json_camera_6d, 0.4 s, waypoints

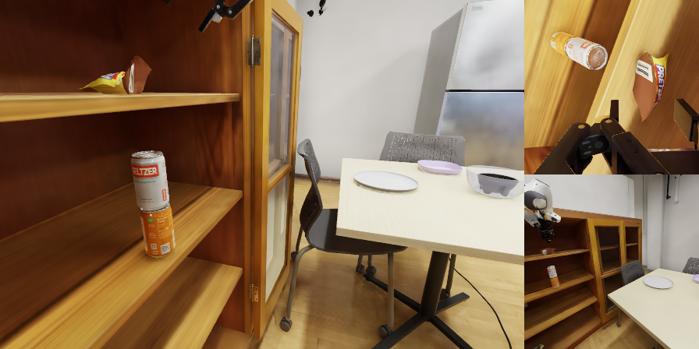R -116 -249 393, -62 74 28, -78 -52 -34, 55. Camera 385, 0 -95 -30
{"arm": {"position": [-0.116, -0.249, 0.393], "rotation": [0.107, 0.424, -0.899, -0.781, -0.524, -0.340], "gripper": 0.055}}

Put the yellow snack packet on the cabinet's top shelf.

{"arm": {"position": [-0.100, -0.246, 0.390], "rotation": [0.118, 0.426, -0.897, -0.784, -0.515, -0.348], "gripper": 0.055}}
